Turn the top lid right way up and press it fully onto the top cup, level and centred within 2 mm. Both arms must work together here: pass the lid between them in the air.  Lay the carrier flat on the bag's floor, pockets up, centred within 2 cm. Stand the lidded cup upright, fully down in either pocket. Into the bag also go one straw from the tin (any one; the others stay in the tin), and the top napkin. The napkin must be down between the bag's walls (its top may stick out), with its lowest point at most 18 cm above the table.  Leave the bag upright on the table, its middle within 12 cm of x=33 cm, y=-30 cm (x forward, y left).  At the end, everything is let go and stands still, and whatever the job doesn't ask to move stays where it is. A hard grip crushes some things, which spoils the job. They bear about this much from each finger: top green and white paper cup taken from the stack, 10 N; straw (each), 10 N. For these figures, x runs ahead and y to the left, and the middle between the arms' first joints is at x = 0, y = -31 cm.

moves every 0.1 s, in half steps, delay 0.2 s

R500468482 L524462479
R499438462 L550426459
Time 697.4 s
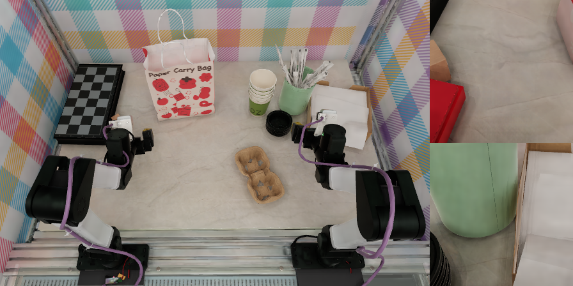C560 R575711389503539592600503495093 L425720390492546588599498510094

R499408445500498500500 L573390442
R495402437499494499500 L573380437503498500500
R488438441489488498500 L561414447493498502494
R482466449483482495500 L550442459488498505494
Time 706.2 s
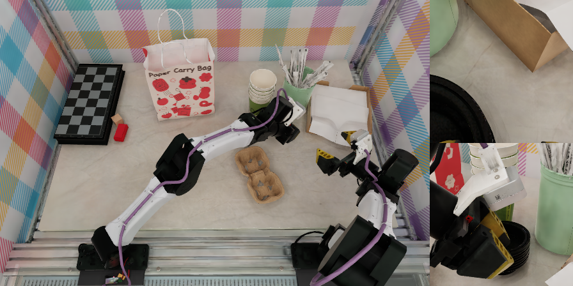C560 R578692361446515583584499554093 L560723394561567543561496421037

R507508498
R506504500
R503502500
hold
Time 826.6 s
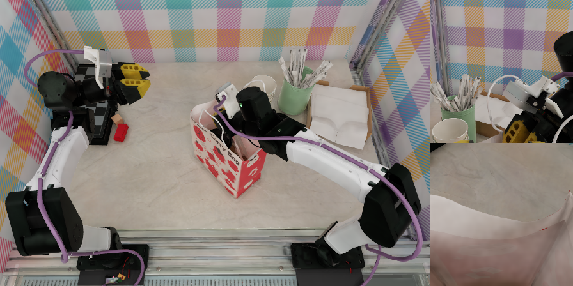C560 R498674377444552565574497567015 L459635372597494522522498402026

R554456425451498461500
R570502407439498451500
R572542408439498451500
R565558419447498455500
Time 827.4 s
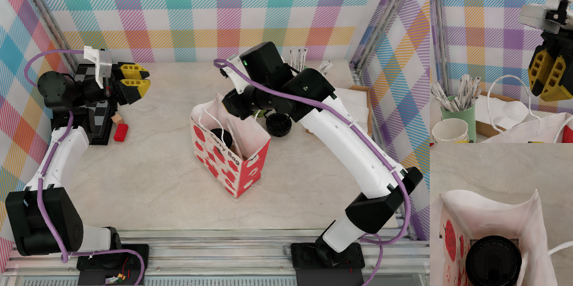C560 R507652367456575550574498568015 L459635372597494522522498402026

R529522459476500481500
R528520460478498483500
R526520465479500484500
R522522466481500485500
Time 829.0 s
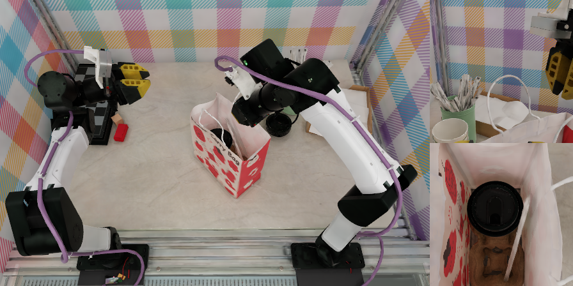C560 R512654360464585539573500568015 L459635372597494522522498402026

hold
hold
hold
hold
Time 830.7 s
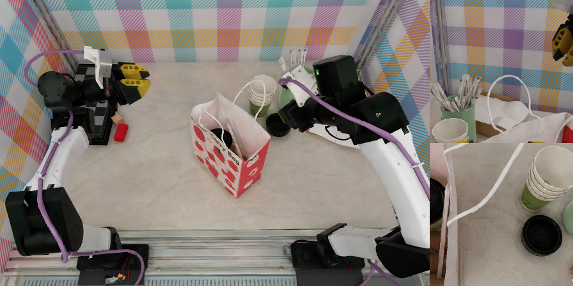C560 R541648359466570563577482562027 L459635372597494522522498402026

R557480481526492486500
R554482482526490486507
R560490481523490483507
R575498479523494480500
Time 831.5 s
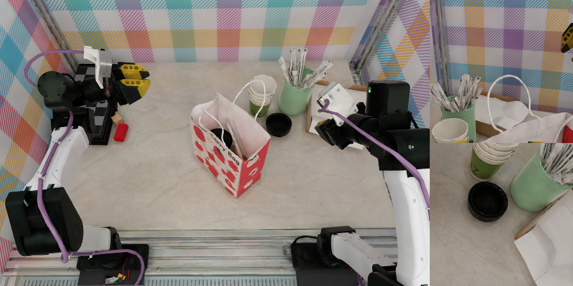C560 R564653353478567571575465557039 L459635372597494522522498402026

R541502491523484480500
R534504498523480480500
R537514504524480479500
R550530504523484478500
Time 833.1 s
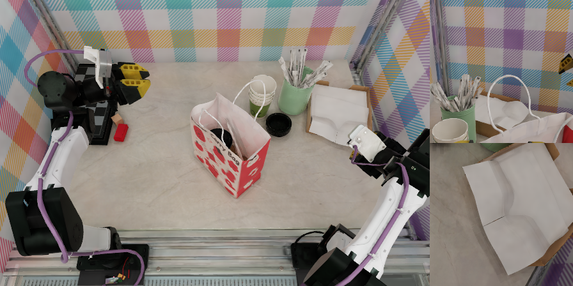C560 R593680351489563577562443555041 L459635372597494522522498402026

R512496508511492488500
R512498508509492490500
R513498506511494491500
R510496507510494492500
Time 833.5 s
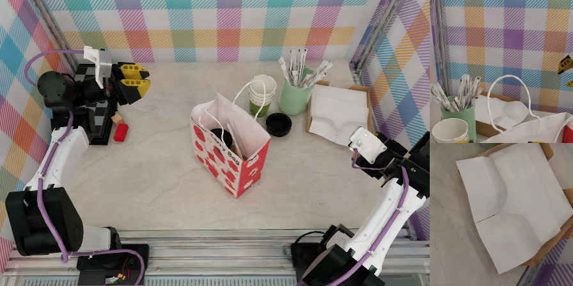C560 R595681351490561578559440554041 L459635372597494522522498402026

R505492507510494492500
R502488507508494494500
R502488507508494494500
R500490506507494495500
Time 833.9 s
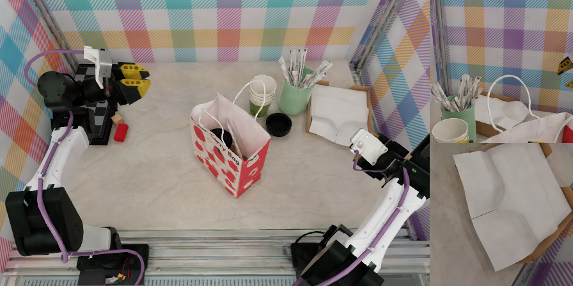C560 R596682351491561579557438554041 L459635372597494522522498402026

R500490506507496495500
R502490504506496497500
R500492503
R500496500
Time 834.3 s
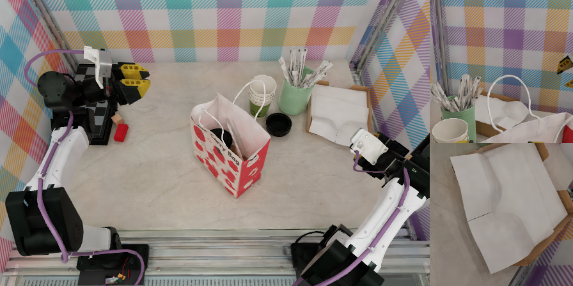C560 R596682352491559580556437554041 L459635372597494522522498402026

hold
hold
hold
hold
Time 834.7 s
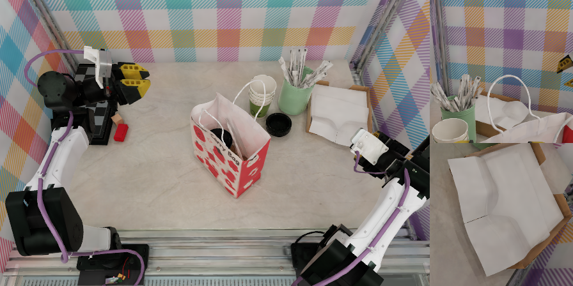C560 R596681352490558580555436554041 L459635372597494522522498402026

R498524514510490495500
R499550528518480489500
R496572540525472485500
R497568548533468478500
R499556555537464474500
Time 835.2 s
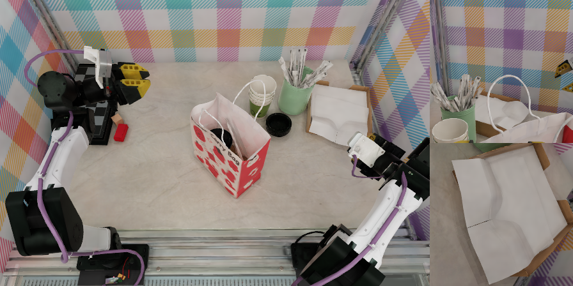C560 R596692355484555582550432555041 L459635372597494522522498402026

R502548558542462471500
R499544561544460469500
R495546560545460468500
R492546560545460468500
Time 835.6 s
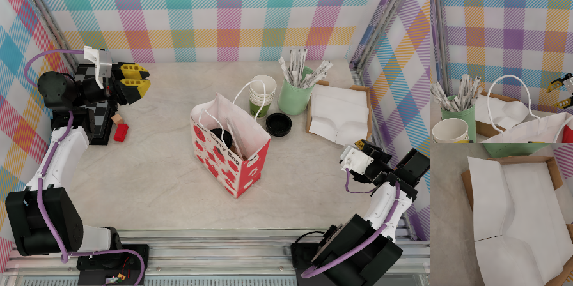C560 R596705360476547585538424553041 L459635372597494522522498402026

R492542560548460468500
R495518547540470471500
R494520546534478474500
R491524549530482479500
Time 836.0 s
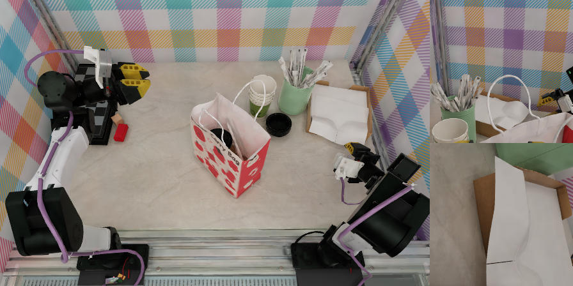C560 R596718367464537586524415547041 L459635372597494522522498402026

R488536540519486488500
R488538543514492491500
R493528553512496492500
R493522564507498495500
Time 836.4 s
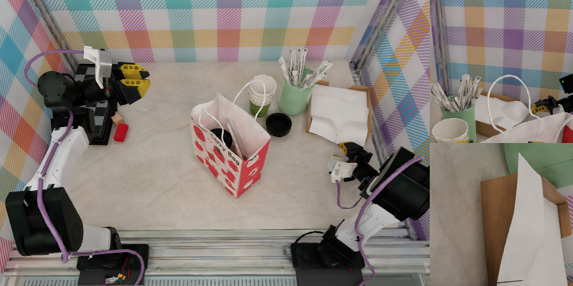C560 R595724373461532586514409540041 L459635372597494522522498402026

R501510574504502496500
R509502556501508496500
R507504549499508499500
R507506546496510502500
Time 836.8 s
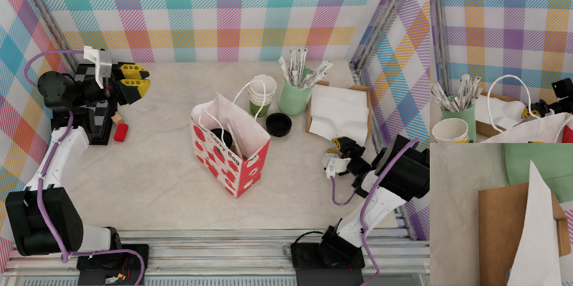C560 R593727381457528586510407536041 L459635372597494522522498402026

R505506545496508502500
R505506534496508502500
R505508521494508503500
R505504515494508503488
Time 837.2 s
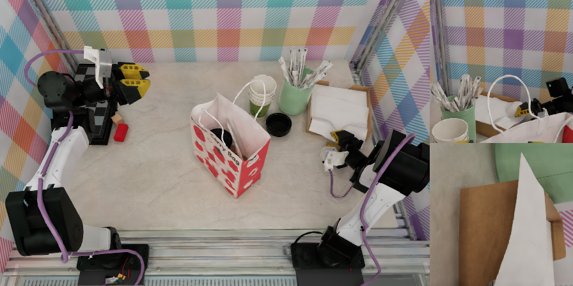C560 R593726386458528586509407535041 L459635372597494522522498402026

R504496514494508503488
R504488514496506502479
R504480514496506502485
R504474514496506502483
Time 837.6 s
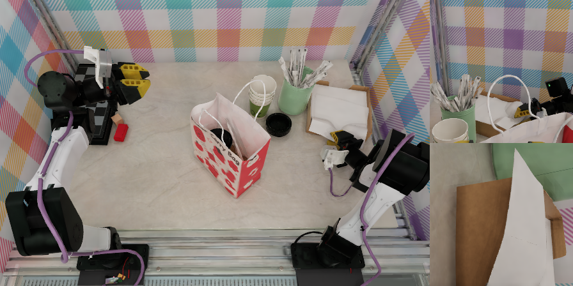C560 R593726386458528586510407535023 L459635372597494522522498402026

R504468514496506502490
R504476514496506502500
R503486511494506503500
R502494510494506503500
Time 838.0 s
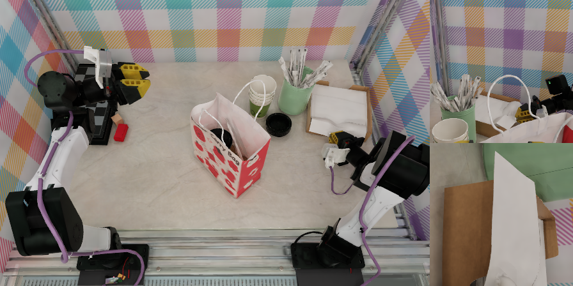C560 R593723386458528587510407535009 L459635372597494522522498402026

R502494510494506503500
R503494511496506502500
R503494511496506502500
R503492511
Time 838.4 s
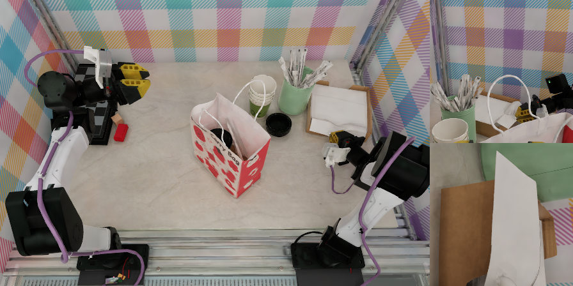C560 R593723386459529586511407536009 L459635372597494522522498402026

R503494508
R502498504
hold
hold
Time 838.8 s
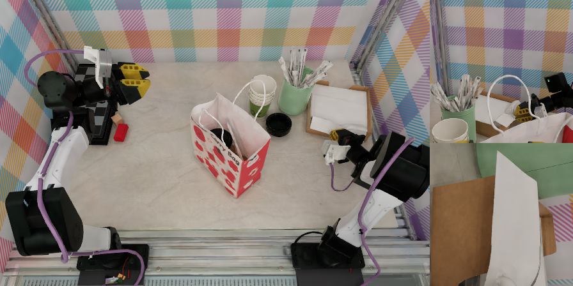C560 R594722388460529587512408537009 L459635372597494522522498402026

hold
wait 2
R499466489497502503500
R500434479495506506500
R503420473488516516500
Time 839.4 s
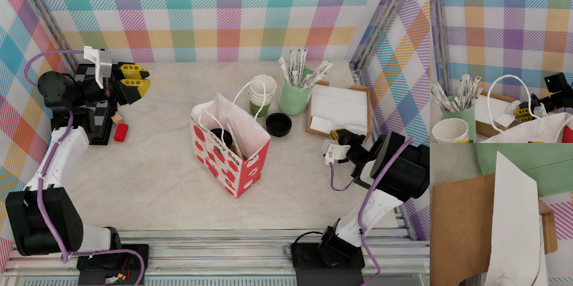C560 R594719387461530587513408537009 L459635372597494522522498402026

R505436467476524527500
R504468463462530539500
R505482461457534545500
R510478466457536545500
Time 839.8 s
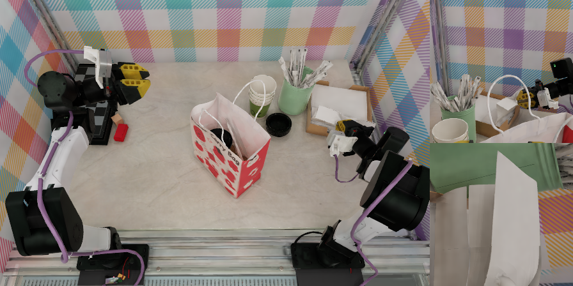C560 R594704385466529589520409537009 L459635372597494522522498402026

R510470468460536545500
R508468470460536545500
R504468469460536545500
R504468469460536545500
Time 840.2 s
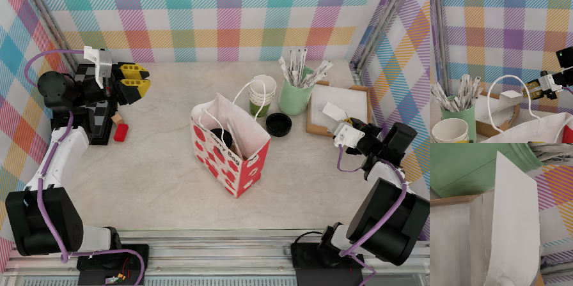C560 R595695380475537590543421544009 L459635372597494522522498402026

R503468467458536543500
R504468466458536543500
R502468464458536543500
R499464462461536543500
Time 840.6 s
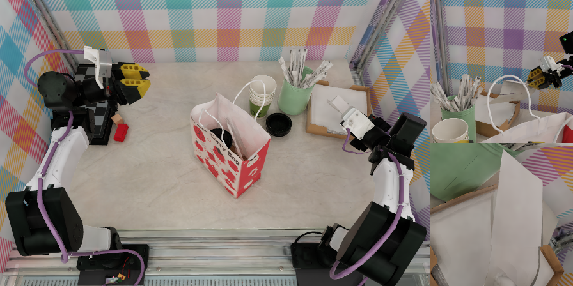C560 R595685377481546587564438546009 L459635372597494522522498402026

R492458461461536543500
R474438457463534542500
R459420455464534543500
R444408455467530540500
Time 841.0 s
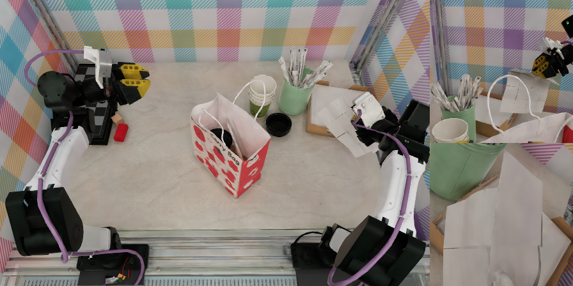C560 R594675373486555582581459542009 L459635372597494522522498402026

R437406454469526537500
R432412453469524534500
R434418457471524533500
R434428462469520531500
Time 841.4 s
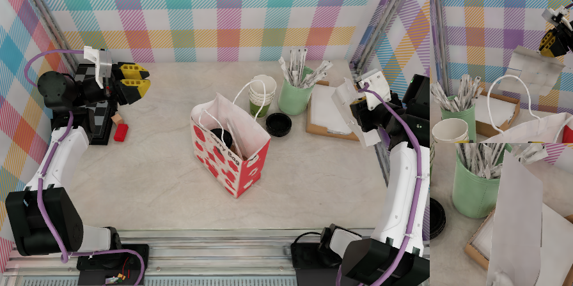C560 R583652368484559579590475536009 L459635372597494522522498402026

R434434465468518530500
R427442461472510526500
R421446456476502521500
R427466456481494515500
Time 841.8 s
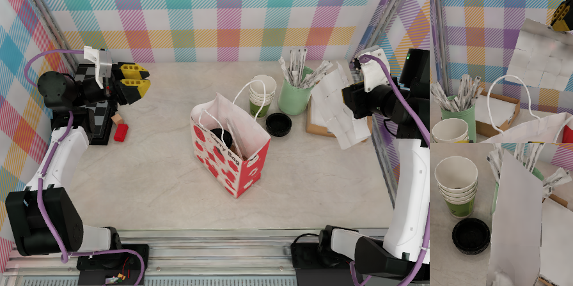C560 R569634362478561576593490535009 L459635372597494522522498402026

R436480464485490511500
R441492473488486508500
R460500491490490505500
R456494492496486502500
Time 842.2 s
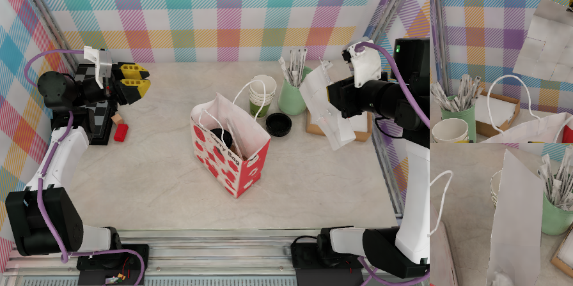C560 R555625353466561571590499544009 L459635372597494522522498402026

R447490490500482503500
R431480484506476503500
R455486497504486501500
R449484505504488501500
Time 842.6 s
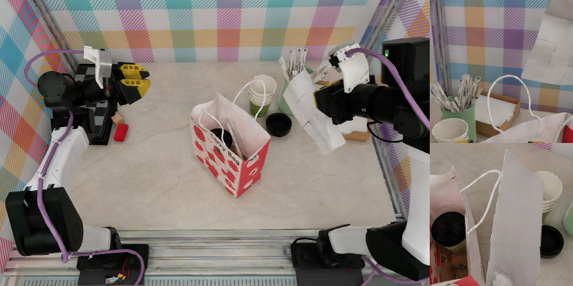C560 R546623348455560566583501556009 L459635372597494522522498402026

R440484513504488501500
R418482510507482501500
R441488517506490500500
R440490537506496500500
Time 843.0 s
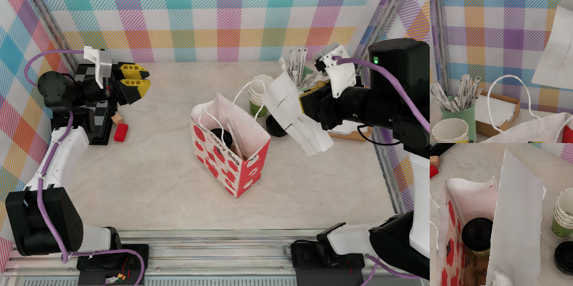C560 R536619343445558561575501566009 L459635372597494522522498402026

R430486550509500502500
R411486554509496502500
R428490553507500504500
R432488563509504505500
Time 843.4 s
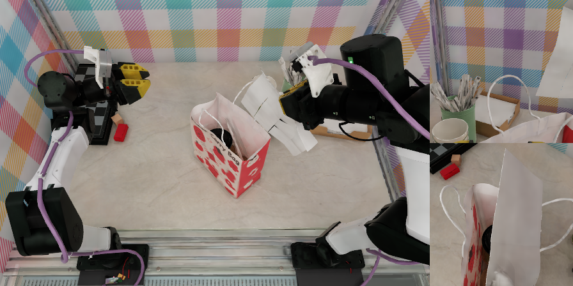C560 R526620344442559556570501571008 L459635372597494522522498402026

R437488564510506507500
R431488564512504505500
R438492560510502504500
R448494558510504504500
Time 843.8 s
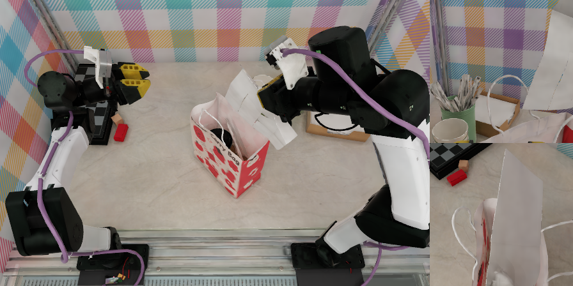C560 R517620349442558556570501571008 L459635372597494522522498402026

R456492555509504505500
R460492550509504505500
R461492549509502505500
R464496546509502502500
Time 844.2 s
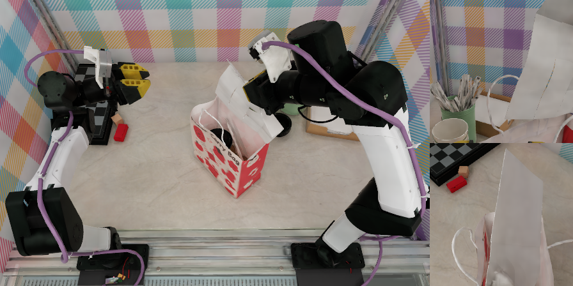C560 R512620353442558557570501571008 L459635372597494522522498402026

R465496544509502502500
R467496543509502502500
R467498543509502502500
R470498540509502502500
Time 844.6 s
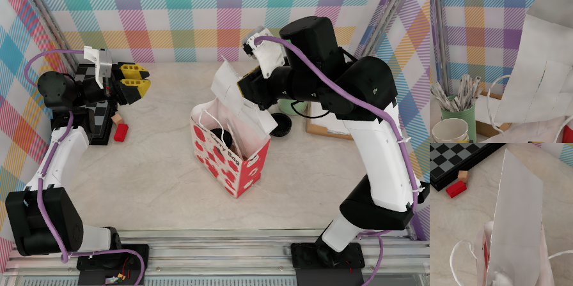C560 R510621356442558557570501571008 L459635372597494522522498402026

R472496537509502502500
R475496534509502502500
R476496532509502502500
R478496531507502504500
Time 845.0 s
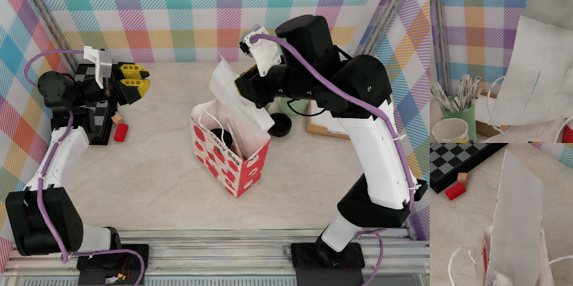C560 R509621357442558557570501571008 L459635372597494522522498402026

R478498531506502503500
R480500528
R484504521
R493496510
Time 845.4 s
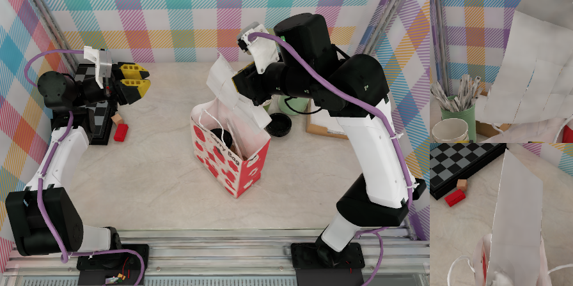C560 R507621359441556558571501571008 L459635372597494522522498402026

R503488500
R506490497
R507492495
R505494494
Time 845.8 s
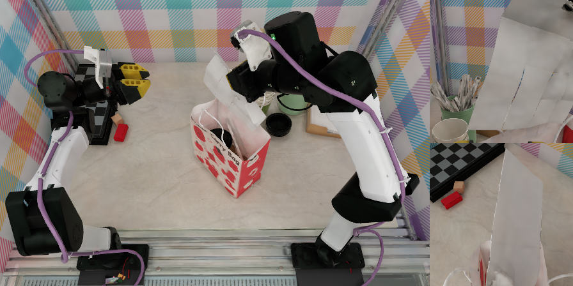C560 R506621361442556559571500570008 L459635372597494522522498402026

R504494496
R504494496
R504496496
R503502497
R503504497
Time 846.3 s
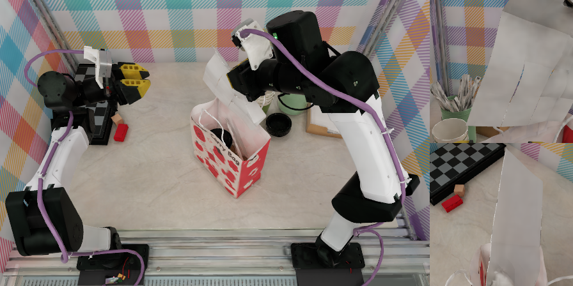C560 R506620361441555559571500570008 L459635372597494522522498402026

R503504497
R503504497
R503504497
R503504497
R503504497
R503502497
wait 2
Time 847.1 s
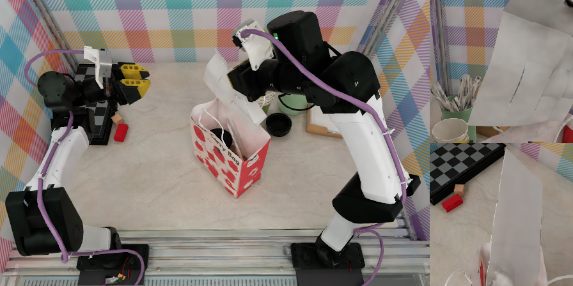C560 R506620361441555559571500570008 L459635372597494522522498402026

hold
R501518490498494496500
R500534479494488492500
R497546476491486489500
R490542481493484493500
R482550487491484492500
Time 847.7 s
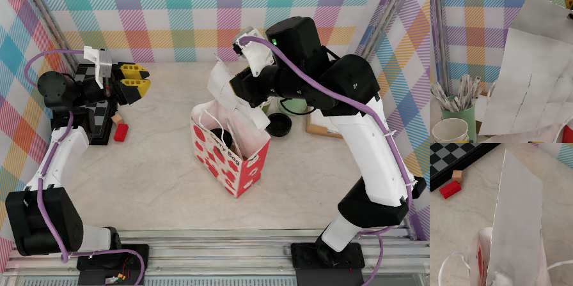C560 R508626359444561556570499571008 L459635372597494522522498402026

R476554494490484491500
R469554510488490492500
R466560523488494492500
R467574537487500491500
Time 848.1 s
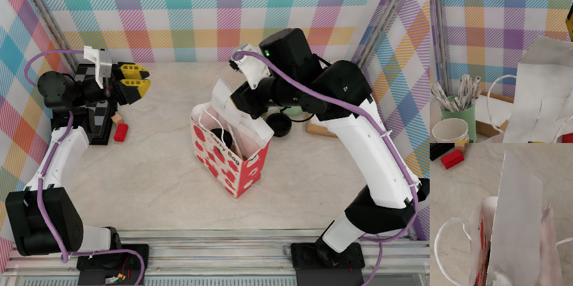C560 R508635357446568550567498575008 L459635372597494522522498402026

R467588548485504489500
R471570544488504492500
R477572547491506495500
R484572548494510497500
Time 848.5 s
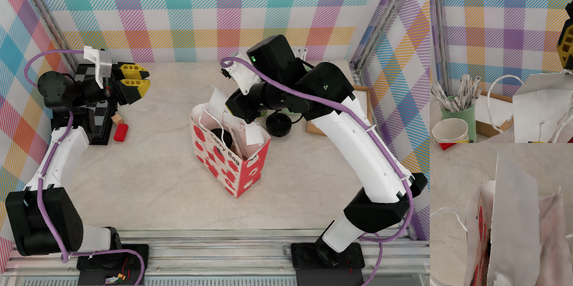C560 R505645359451575545566499575008 L459635372597494522522498402026

R490564544496510499500
R492550536499510501500
R495534533503510506500
R497534530503510506500
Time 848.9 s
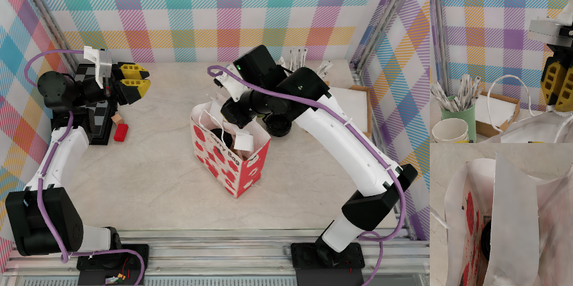C560 R504657363455579542568499574008 L459635372597494522522498402026

R501524525503510506500
R501514523505510507500
R501510520505510507500
R501508517505510507500
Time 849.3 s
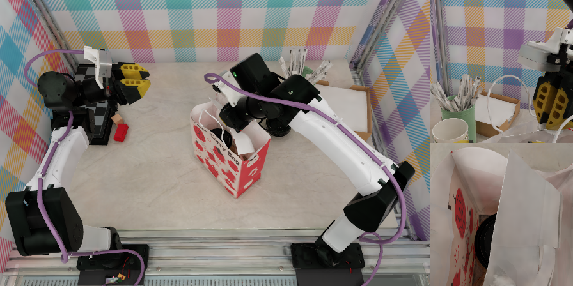C560 R503664365456579542568499573008 L459635372597494522522498402026

R501508517505508507500
R501508517503508506500
R501510517503508506500
R502508515502508507500
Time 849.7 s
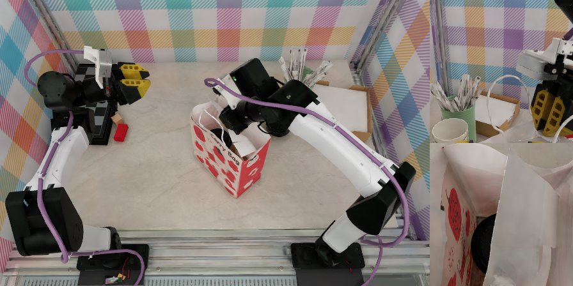C560 R503667366456579543569499572008 L459635372597494522522498402026

R504506514502508507500
R504498514503508506500
R502494513502508504500
R502494513502508504500
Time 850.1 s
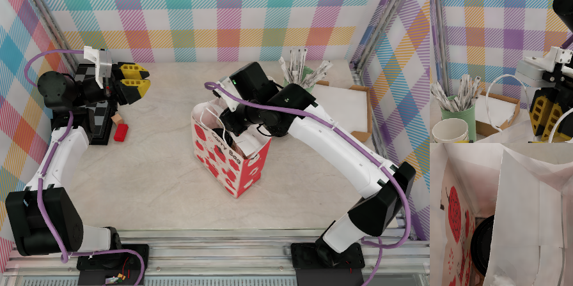C560 R503668366456578544569499572008 L459635372597494522522498402026

R503496511502508504500
R503496511502508504500
R503496511500506503500
R505498507
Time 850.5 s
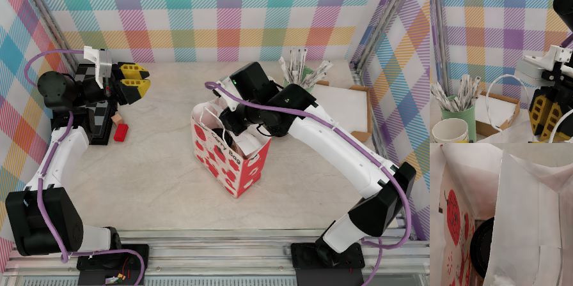C560 R503668366456577545570499571008 L459635372597494522522498402026

R503500506
hold
hold
hold
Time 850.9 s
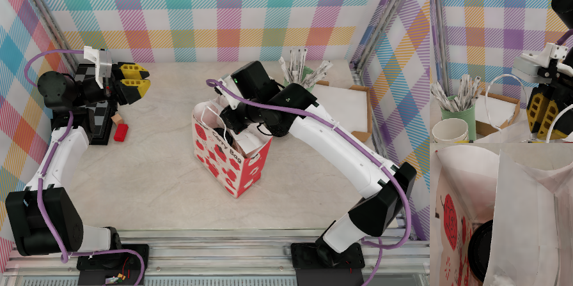C560 R503668367456577546572500570008 L459635372597494522522498402026

R500500500500500500522
R500500500500500500522
R500500500500500500513
hold
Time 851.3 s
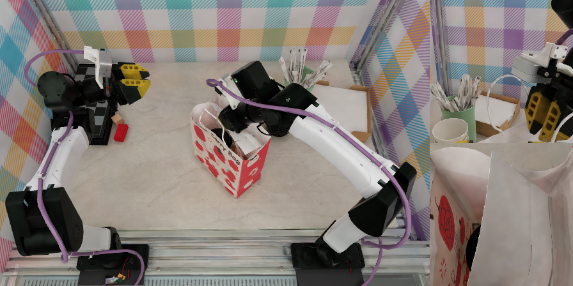C560 R504668367456577546572500569029 L459635372597494522522498402026

hold
hold
R505468494501498501500
R512438487503498503500
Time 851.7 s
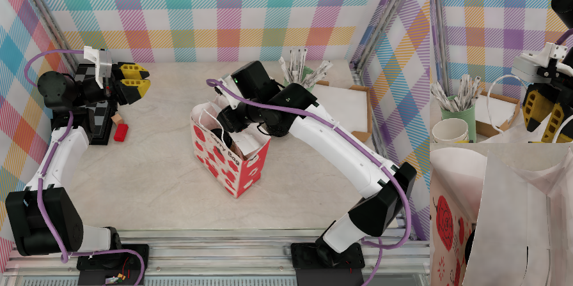C560 R504668367456577546572500569029 L459635372597494522522498402026

R520408478504496504500
R529402467
R544414451497494497505
R555424439493494493505
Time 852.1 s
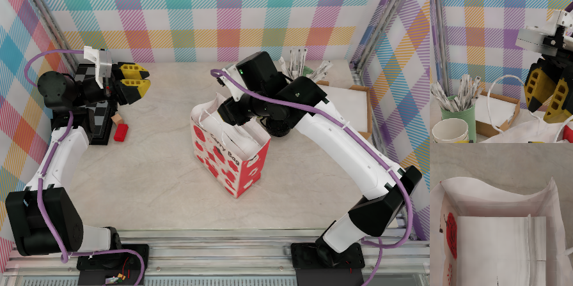C560 R506651367452571551573500569030 L459635372597494522522498402026

R565446424487494488519
R572456411484494485517
R561484420481492483528
R548504435481492483520
